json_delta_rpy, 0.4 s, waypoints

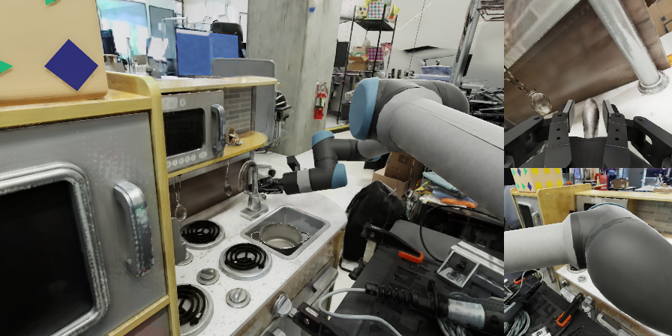R 800 -285 126, 85 43 -31, 17 -78 -61, 34. Camera 229 398 548, 61 -71 -36, -75 -66 4

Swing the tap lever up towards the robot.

{"arm": {"position": {"x": 1.1, "y": 3.4, "z": -4.5}, "rotation": {"roll": 0.0, "pitch": 0.1, "yaw": 0.1}}}
